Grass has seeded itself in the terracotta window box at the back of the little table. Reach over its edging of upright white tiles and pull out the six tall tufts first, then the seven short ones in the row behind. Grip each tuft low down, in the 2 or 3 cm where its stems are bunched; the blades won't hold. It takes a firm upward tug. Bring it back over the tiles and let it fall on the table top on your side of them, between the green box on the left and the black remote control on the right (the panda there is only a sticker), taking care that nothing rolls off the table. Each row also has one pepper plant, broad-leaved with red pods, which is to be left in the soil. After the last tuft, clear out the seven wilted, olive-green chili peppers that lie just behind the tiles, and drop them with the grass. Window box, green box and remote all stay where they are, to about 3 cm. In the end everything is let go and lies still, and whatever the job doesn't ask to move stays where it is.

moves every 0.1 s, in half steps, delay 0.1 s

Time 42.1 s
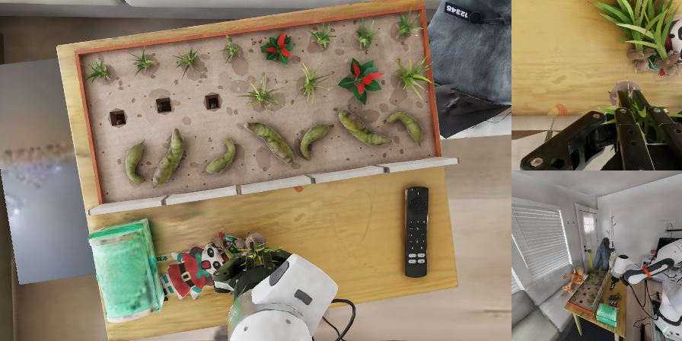C594 R507677210499597523401502488011e525574084

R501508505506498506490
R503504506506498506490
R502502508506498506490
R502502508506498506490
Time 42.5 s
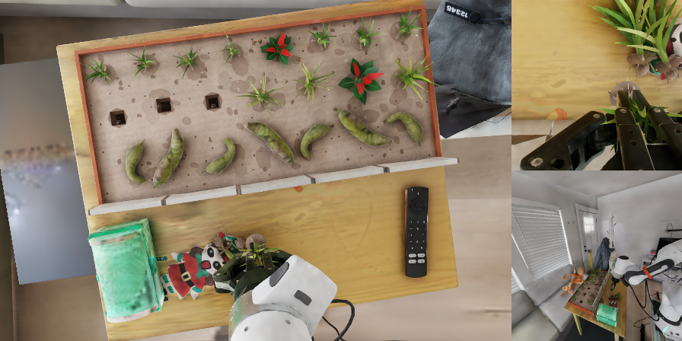C594 R507679210499597523401502488011e525574084

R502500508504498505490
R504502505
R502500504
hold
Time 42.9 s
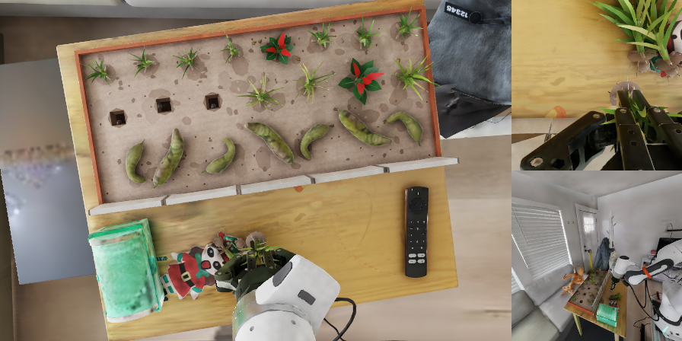C594 R508679211497597525401500487011e525574084

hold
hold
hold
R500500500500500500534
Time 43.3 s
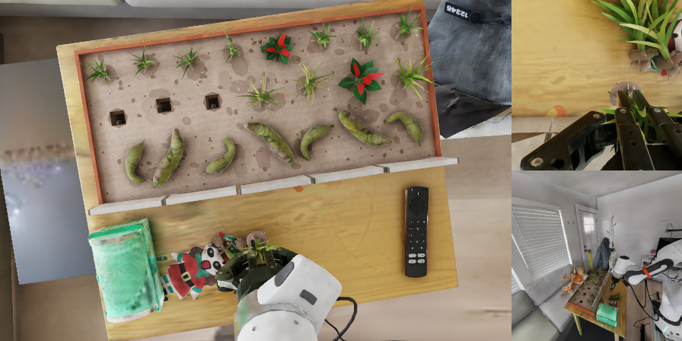C594 R508679211496597525401500487011e525574084

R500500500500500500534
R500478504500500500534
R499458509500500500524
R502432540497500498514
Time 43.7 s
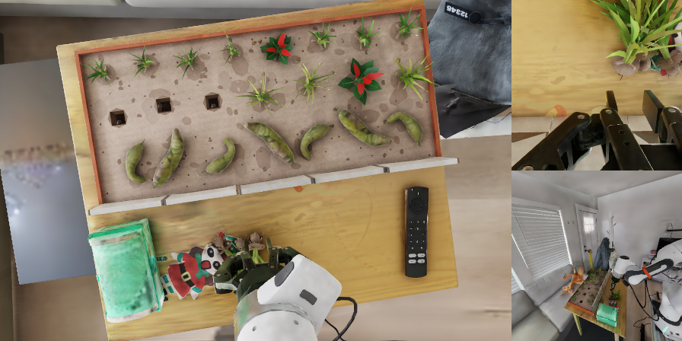C594 R508678211496597526401500487036e525574084

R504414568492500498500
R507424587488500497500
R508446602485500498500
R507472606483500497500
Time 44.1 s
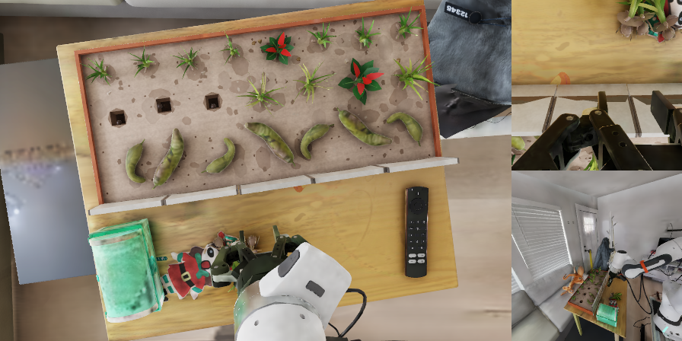C594 R508667219496596526401500487045e525574087

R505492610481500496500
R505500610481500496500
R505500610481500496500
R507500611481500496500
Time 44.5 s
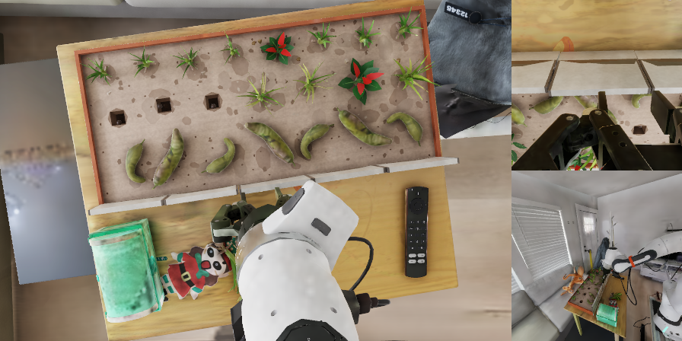C594 R508664233496597522401499487045e523573103

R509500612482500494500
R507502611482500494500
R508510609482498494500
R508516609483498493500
